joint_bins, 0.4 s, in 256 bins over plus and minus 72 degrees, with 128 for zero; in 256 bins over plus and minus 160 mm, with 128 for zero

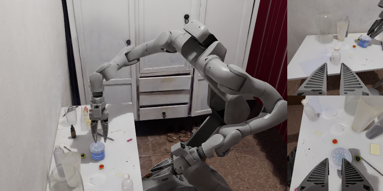R joints -15 -53 -44 -118 8 -68 61, 485 -129 106, 13 37 -92, 93 -36 -2, 41. L joints 114 13 -25 -149 -12 28 -29, 339 230 138, 76 -35 -55, -42 -91 0, 41. Base. Camera 809 1172 1299, -33 -75 -56, -91 41 0

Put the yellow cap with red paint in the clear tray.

153 149 98 149 126 129 125 90 128 128 128 128 128 128 128 90 128 128 128
